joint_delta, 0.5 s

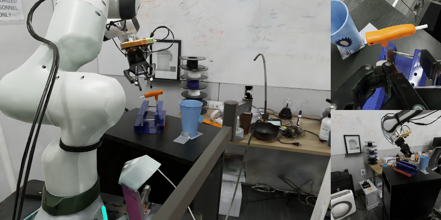R joints 8 36 10 -77 -25 72 -10, 547 39 183, -52 -49 -70, -53 83 -18, 40. Camera -419 -347 455, 90 28 -34, 30 -95 0

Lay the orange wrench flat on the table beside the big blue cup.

R575732470730349337275499
